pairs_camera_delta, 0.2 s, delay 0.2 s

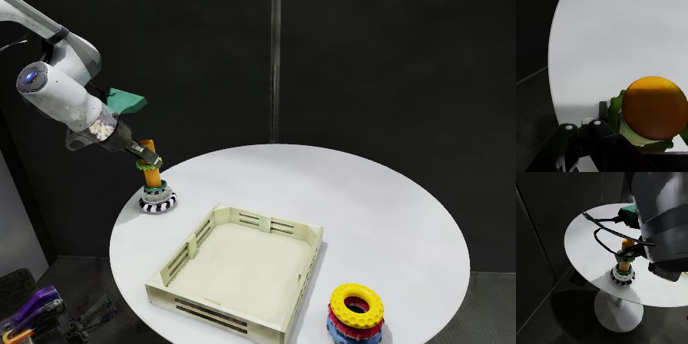R -287 -31 909, 39 43 82, 79 31 -54, 64. Camera 548, 0 -88 -48

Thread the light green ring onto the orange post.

position x=+2 y=+31 z=+14 rotation rx=-0.5 ry=+0.7 rz=-0.4 grip=-40
